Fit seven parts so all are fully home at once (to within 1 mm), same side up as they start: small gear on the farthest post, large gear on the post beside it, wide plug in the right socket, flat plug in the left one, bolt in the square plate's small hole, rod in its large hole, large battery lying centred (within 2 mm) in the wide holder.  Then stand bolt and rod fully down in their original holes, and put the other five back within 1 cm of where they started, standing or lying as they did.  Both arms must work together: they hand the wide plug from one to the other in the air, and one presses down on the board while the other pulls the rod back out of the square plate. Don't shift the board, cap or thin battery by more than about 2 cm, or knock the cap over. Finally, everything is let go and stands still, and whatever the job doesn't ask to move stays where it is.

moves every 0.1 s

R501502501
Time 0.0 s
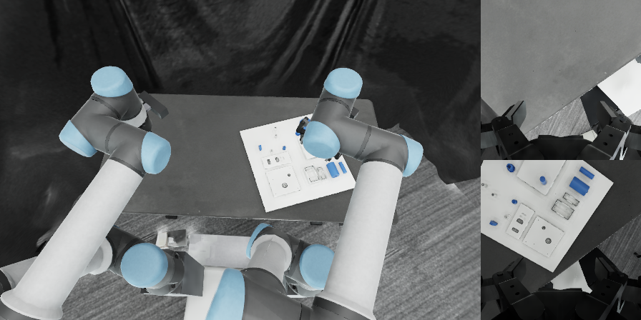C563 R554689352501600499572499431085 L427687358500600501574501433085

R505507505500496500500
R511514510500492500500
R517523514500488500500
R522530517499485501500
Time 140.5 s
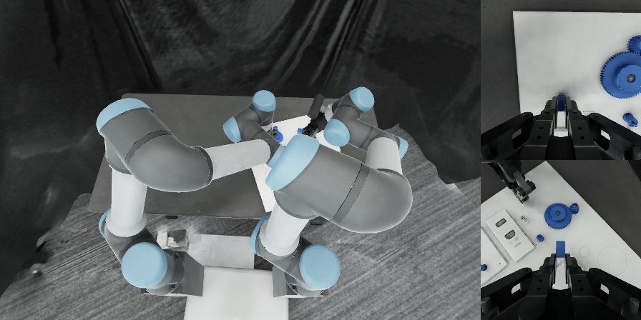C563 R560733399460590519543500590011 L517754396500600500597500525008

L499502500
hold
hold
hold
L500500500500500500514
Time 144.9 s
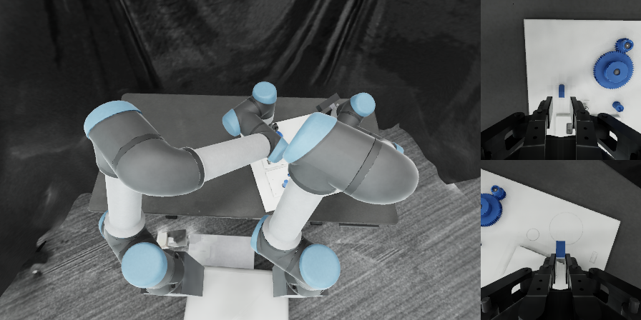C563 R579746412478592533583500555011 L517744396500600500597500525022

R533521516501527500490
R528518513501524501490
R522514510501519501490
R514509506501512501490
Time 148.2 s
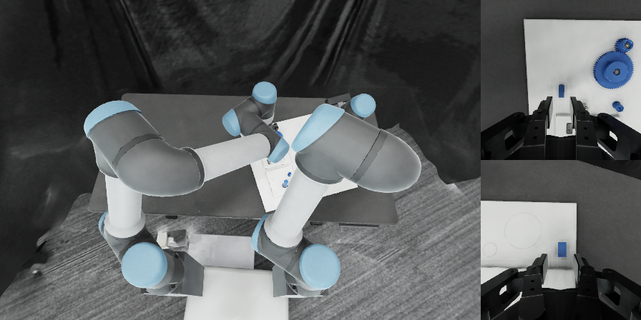C563 R589750417489592536596501527033 L517744396500600500597500525022

R501496502
R501496502
R501496502
R501497501
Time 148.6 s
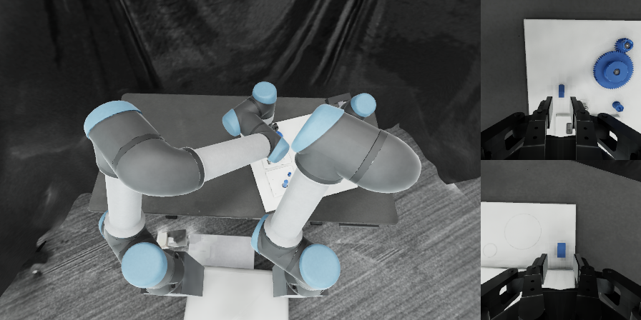C563 R589749417489592537596500527033 L517744396500600500597500525022

hold
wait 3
L498502502500500498500
L495508507500500495500
L490515513500499490500
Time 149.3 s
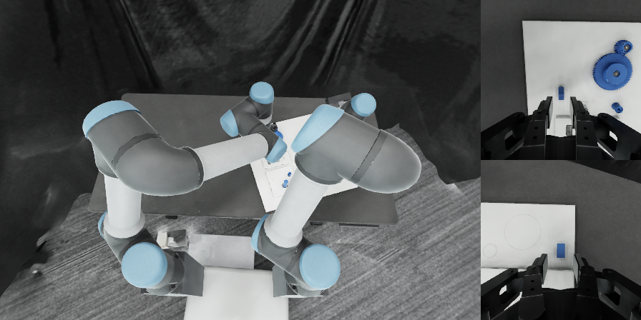C563 R589749417490592537596500527033 L516745397504600500597496525022

L484521519500499486500
L479523521501500483500
L476522521502501483500
L475518518503501485500
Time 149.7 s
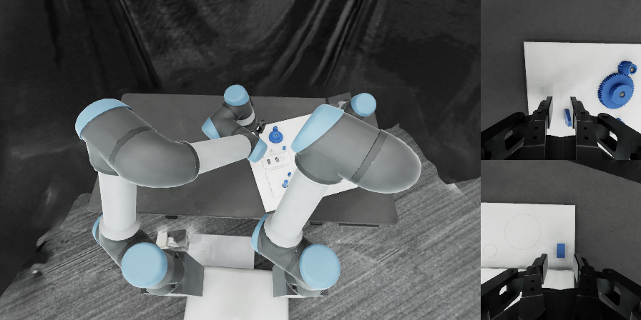C563 R589749417490592537596500527033 L510751404525597503594475524022

L477514514503500488500
L484510508502500492500
L491508503501500496500
L496506500
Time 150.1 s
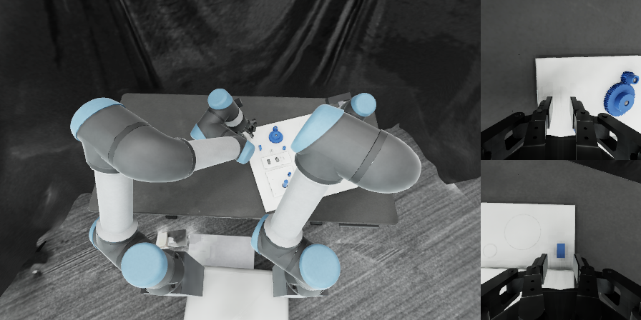C563 R589749417490592537596500527033 L505753407534594507591465522022

L497505500
L497505500
L497505500
L498504499
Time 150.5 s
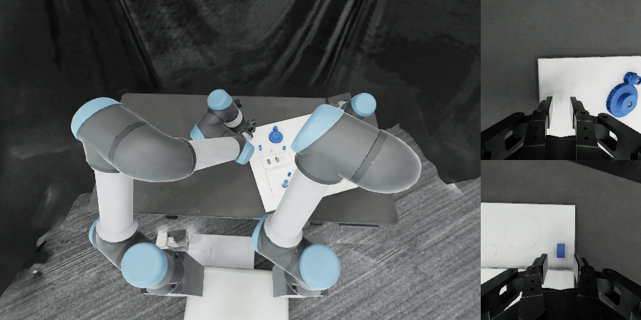C563 R589749417490592537596500527033 L505754407534594506591465523022

L499502500
hold
hold
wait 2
R492498495499500500500
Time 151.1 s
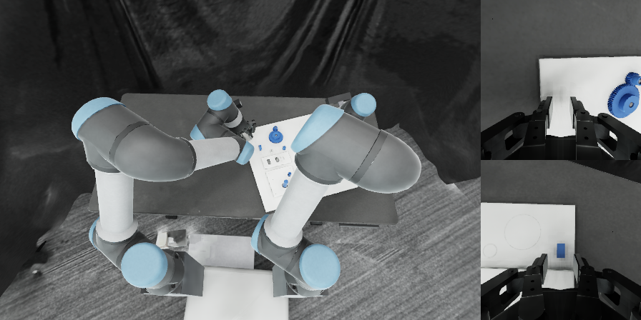C563 R589748417490592537596500527033 L504754407534594506591465523022

R471492481495501500500
R444486458490501500500
R421483434486501500500
R411485414483501499500
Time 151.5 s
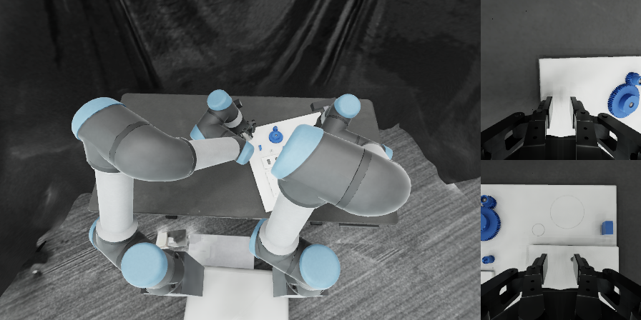C563 R569743400490596525597503526033 L504754407534594506591466523022

R411490400482501497500
R421496394482501495500
R436502398485501494500
R455506416488500494500
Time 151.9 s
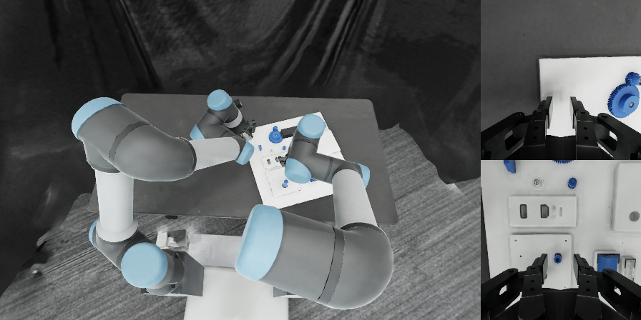C563 R545741366496600507597502525033 L504754407534594506591466523022

R474506444492500496500
R489504475496500498500
R497502492
R499502498
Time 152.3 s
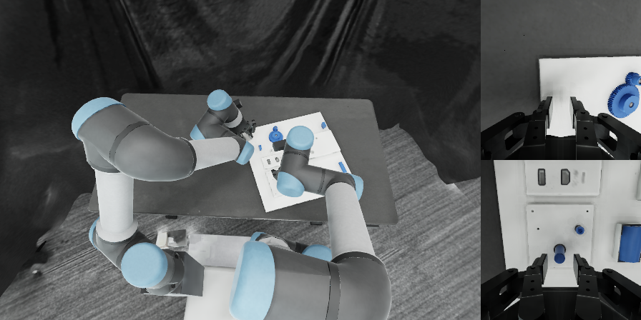C563 R539742352500600501597500524033 L504754407534594506591465523022

R500502498
R500502498
R500502498
R500502499
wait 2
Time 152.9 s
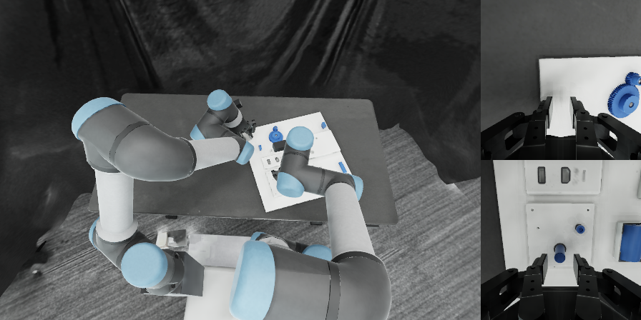C563 R539743352500600500597500524033 L504754407534594506591465523022

hold
hold
L500500500500500500478
L500500500500500500478
L500500500500500500479
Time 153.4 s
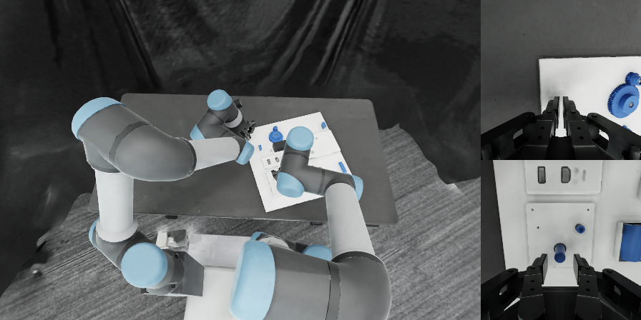C563 R539743352500600500597500524033 L504754407534594506591465523003

L500500500500500500494
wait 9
L500501500
L500502500
L500503500
L499503500
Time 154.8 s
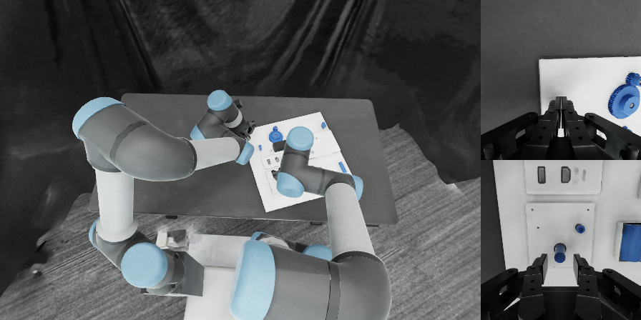C563 R539743352500600500597500524033 L504755407534594506591465523001

L499503499
L499503499
L499504499
L499504499
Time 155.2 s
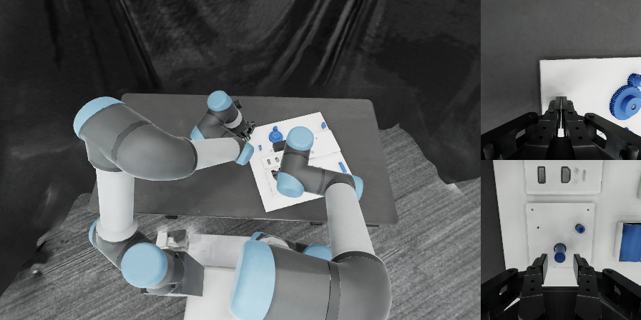C563 R539743352500600500597500524033 L504756407534594506591465523001

L499503499
L500503499
L500503499
L500503499
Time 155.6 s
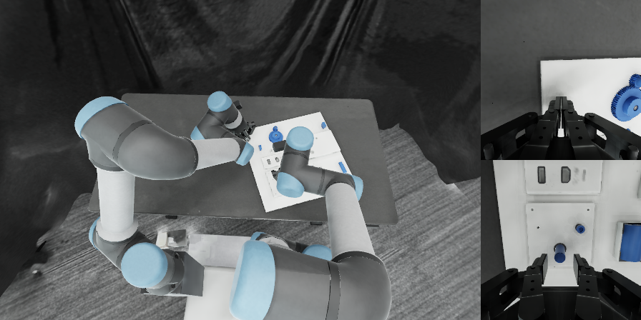C563 R539743352500600500597500524033 L504757407534594506591465523001

L499502499
L499502499
L499502499
L500502498
L500501498
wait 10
L500501499
L500502498
L500502498
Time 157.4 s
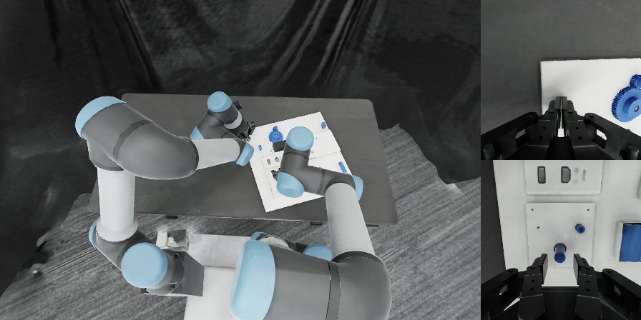C563 R539743352500600500597500524033 L504757407534594507591465523001

L500502498
L500502498
L500502498
L500502498
L500502498
L500502498
L500502498
L500502498
L500502498
L500502498
L500502498
L500502498
L500502498
L500502498
R499506500 L500502498
R499512499 L500502498
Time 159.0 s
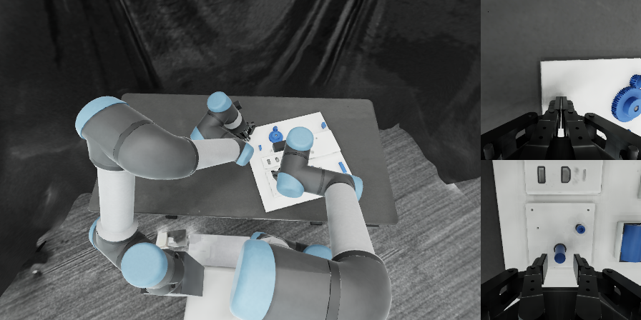C563 R539743352500600500597500524033 L504757407534594507591465523001

R499510499 L500502498
R500510500 L500502498
R500510500 L500502498
R500511500 L500502498
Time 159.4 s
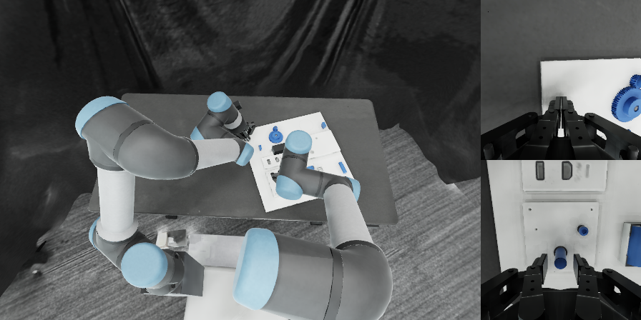C563 R539748352500600500597500524033 L504757407534594507591465523001

R500509500 L500502498
R500509500 L500502498
R500510500 L500502498
R500507500 L500502498
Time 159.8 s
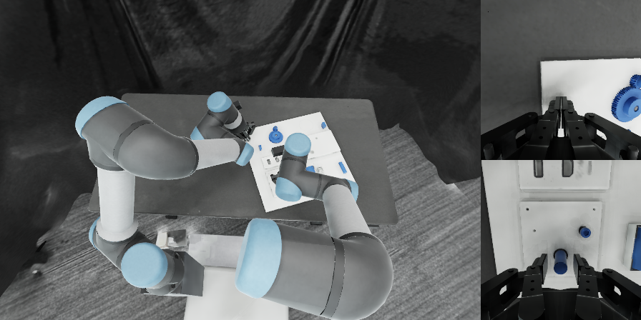C563 R539751352500600500597500524033 L504757407534594507591465523001

R500503500 L500502498
L500502498
L500502498
L500502498
L500502498
L500502498
L500502498
L500502498
R500500500500500500467 L500502498
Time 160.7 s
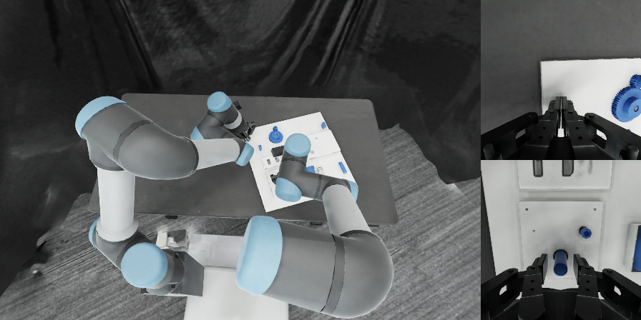C563 R539752352500600500597500524032 L504757407534594507591465523001

R500500500500500500467 L500502498
R500500500500500500469 L500502498
R500500500500500500484 L500502498
R500499500500500500485 L500502498
R500498501500500500485 L500502498
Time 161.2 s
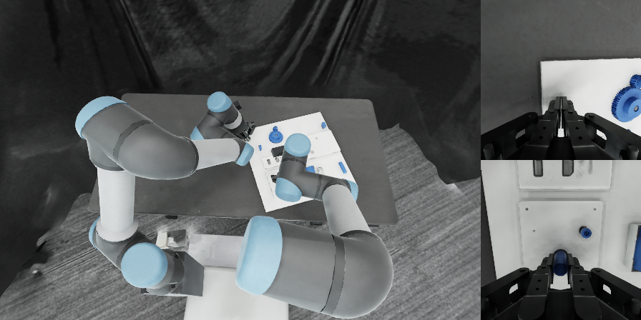C563 R539752352500600500597500524015 L504757407534594507591465523001

R500496501500500500485 L500502498
R500495502 L500502498
R500494502 L500502498
R500494502 L500502498
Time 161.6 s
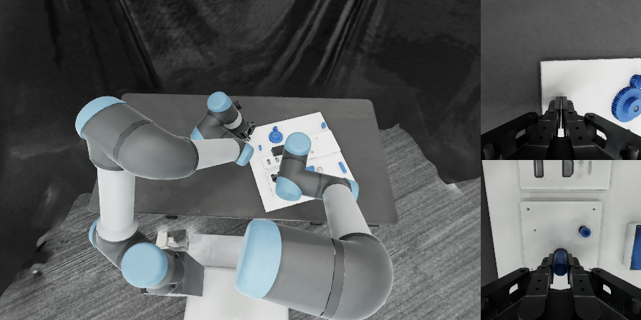C563 R539751352500600500597500524015 L504757407534594507591465523001

R500489502 L500502498
R500485502 L500502498
R500484502 L500502498
R500487502 L500502498
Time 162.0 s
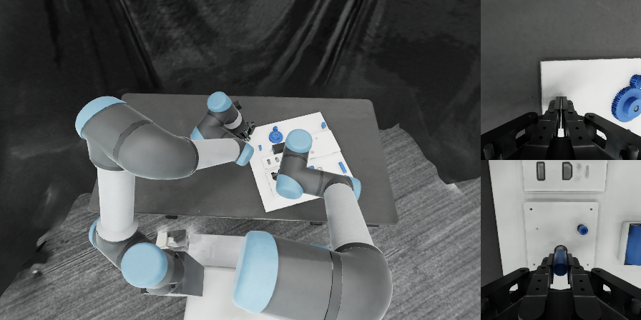C563 R539746352500600500597500524015 L504757407534594507591465523001

R500492502 L500502498
R500496502 L500502498
R500498502 L500502498
R500498502 L500502498
R500499501 L500502498
L500502498
L500502498
L500502498
L500502498
L500502498
L500502498
L500502498
L500502498
R507497509499500500490 L500502498
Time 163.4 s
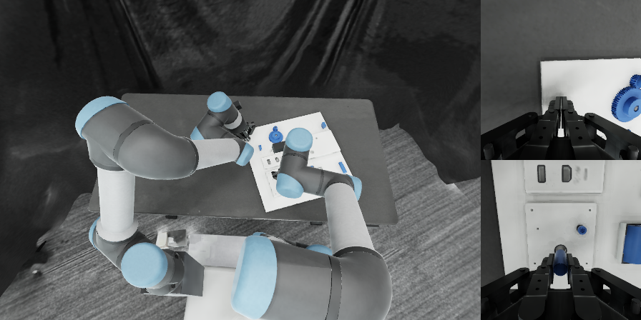C563 R539745352500600500597500524015 L504757407534594507591465523001

R523493531496500500490 L500502498
R546492557493500500490 L500502498
R566497575490500500490 L500502498
R575505577489500500490 L500502498
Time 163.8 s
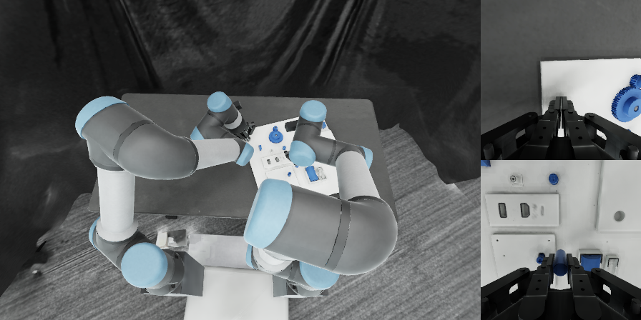C563 R555742374501600491597502524015 L504757407534594507591465523001

R571512567490500500490 L500502498
R550513543493500501490 L500502498
R524508519497500501490 L500502498
R506503503 L500502498
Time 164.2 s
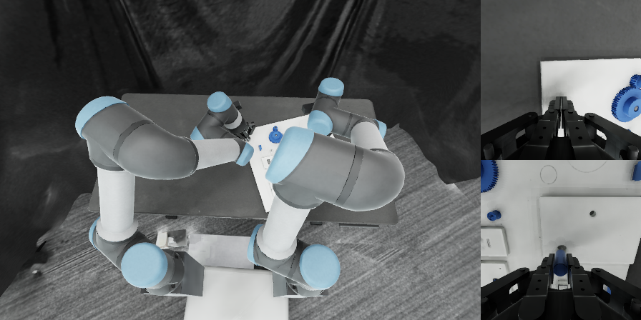C563 R571745389500599484597504524015 L504757407534594507591465523001

R501501499 L500502498
R501502499 L500502498
R501502499 L499502498
R500501499 L500502498
L500502498
L499502498
L500502498
L500502498
L499502498
L500502498
L500502498
L499502498
R500503500 L499499498
R500505499 L500496498
R500506499 L500493498
R500505500 L500491499
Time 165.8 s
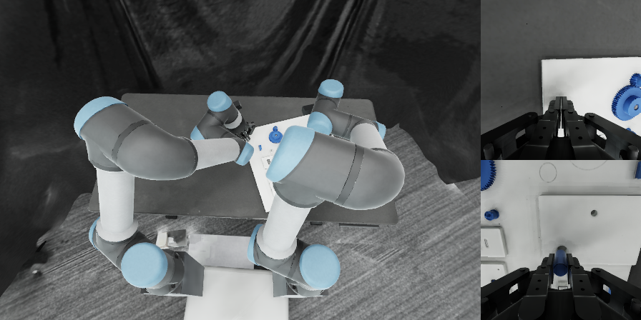C563 R571747389500599484597504524015 L504756407534594506591466523001

R500504501 L501490500
R500504500 L501492501
R500504500 L501494501
R500504500 L501496500
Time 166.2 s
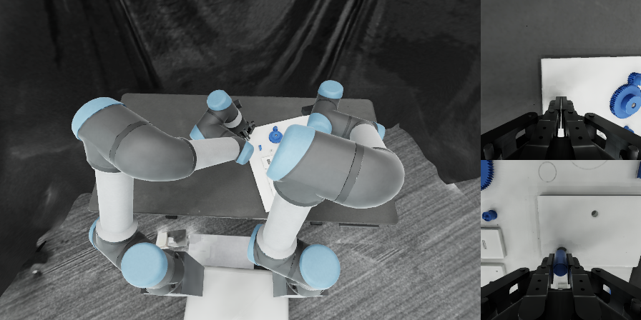C563 R571748389500599484597504524015 L504755407534594506591466523001

R500503501 L501496500
R500502501 L501496501500500500526
R500502502 L501497501500500500526
R500501503 L501498500500500500525
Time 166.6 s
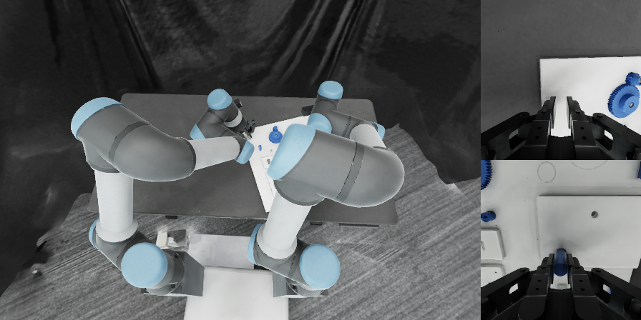C563 R571749389500599484597504524015 L504754407534594506591466523020

R500501504 L500499500500500500512
R500501502502500500490
R499501501505500500490
R499501499508500500490
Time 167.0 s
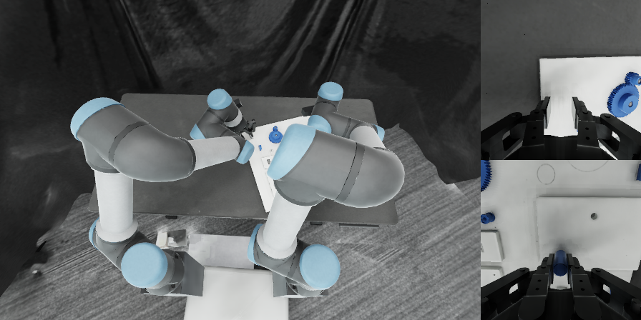C563 R571749389500599486597503524015 L504754407534594506591466523026

R500500499509500500490
R500499499507500500490
R500499499506500500490
R499500499506500500490
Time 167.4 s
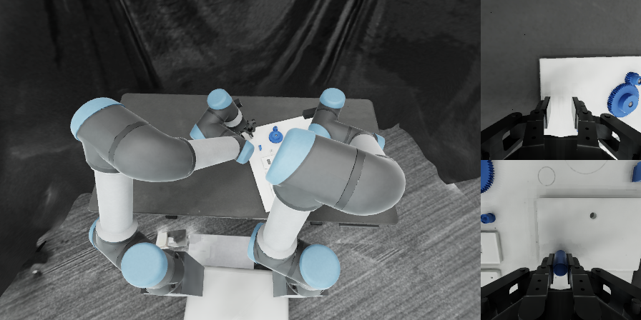C563 R571750388500600496597501524015 L504754407534594506591466523026

R499500499506500500490
R500501500504500500490
R500501500
hold
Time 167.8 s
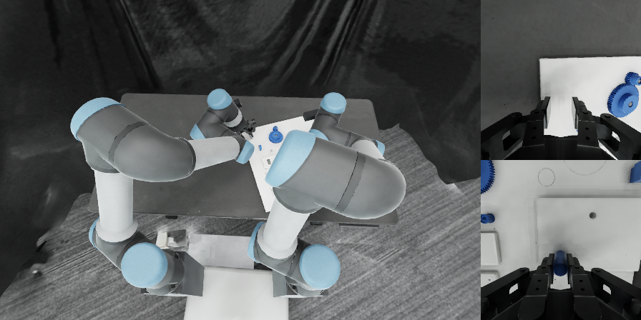C563 R571750388500600500597500524015 L504754407534594506591466523026

R499501500
R499502500
R499502500
R500502500
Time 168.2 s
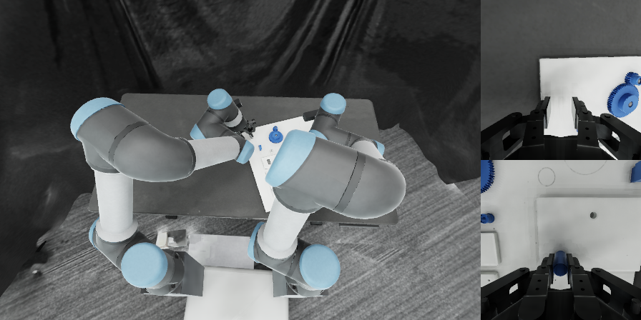C563 R571751388500600500597500524015 L504754407534594506591466523026

R500503500
R499503500
R499503500
R499502500
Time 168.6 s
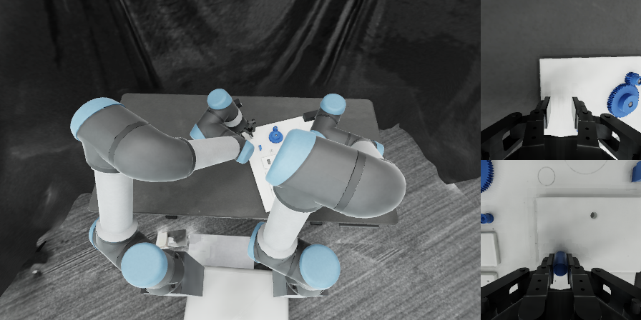C563 R571751388500600500597500524015 L504754407534594506591466523026

R500502500
R500502500
R500502500
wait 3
R500500500501500500514
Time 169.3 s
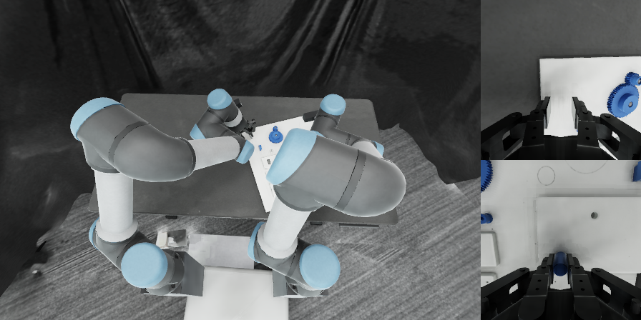C563 R571752388500600500597500524015 L504754407534594506591466523026

R500500500501500500514
R500500500501500500514
R500499500500500500506
R500496501
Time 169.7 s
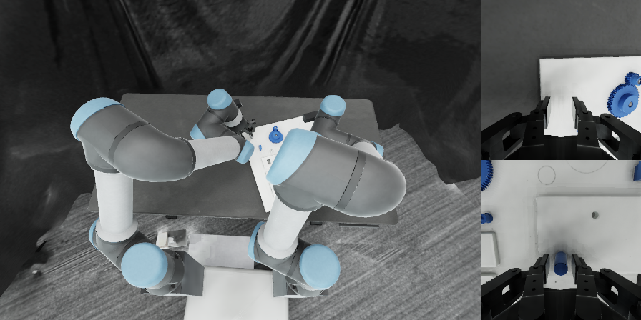C563 R571752388500600501597500524029 L504754407534594506591466523026

R500493501
R500488501
R500484501
R500487501
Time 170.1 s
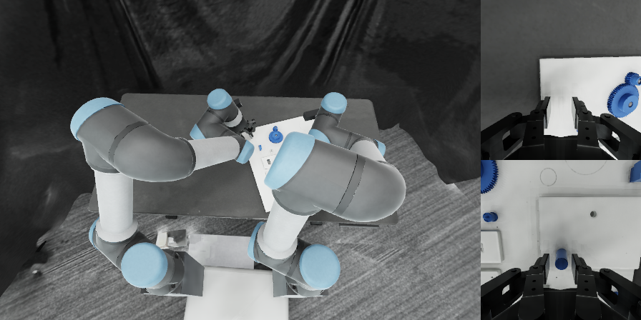C563 R571749388499600500597501524029 L504754407534594506591466523026

R501487502501500499519
R501486502501500499519
R500487502501500500518
R500492501500500500505
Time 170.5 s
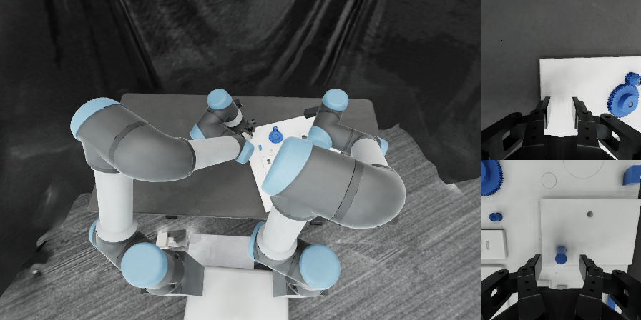C563 R571745388500600501597500524048 L504754407534594506591466523026

R500495501
R501496502
R501497502
R500498502
